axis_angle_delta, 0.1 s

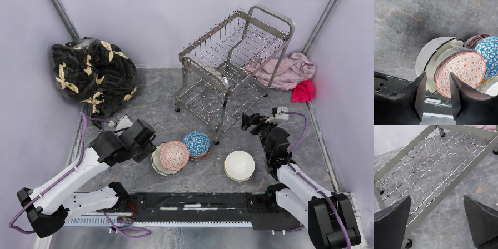R 322 -242 158, 99 12 -8, 8 -93 -35, 78. L 160 176 187, 53 -5 -85, 48 -80 35, 32. Camera -170 9 954, 50 3 -87, 1 -100 -3

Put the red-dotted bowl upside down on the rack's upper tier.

right position: 0.1 -0.1 0.0; rotation: -0.42 -0.64 -0.64 0.2; gripper: 7.8
left position: -1.9 -0.5 0.3; rotation: -0.33 0.71 0.62 5.7; gripper: 3.2
